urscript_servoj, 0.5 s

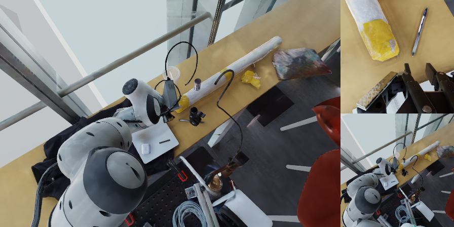R joints 27 64 -44 -104 26 147 -90, 557 -255 89, -17 -42 -89, -92 40 -1, 33. Camera 231 -21 967, 34 -24 -91, -57 -82 0
servoj([0.4635, 1.1132, -0.7695, -1.8210, 0.4601, 2.5602, -1.5771])
rq_move(161)

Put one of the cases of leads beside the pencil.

servoj([0.5588, 1.1150, -0.7613, -1.8105, 0.3864, 2.6295, -1.6651])
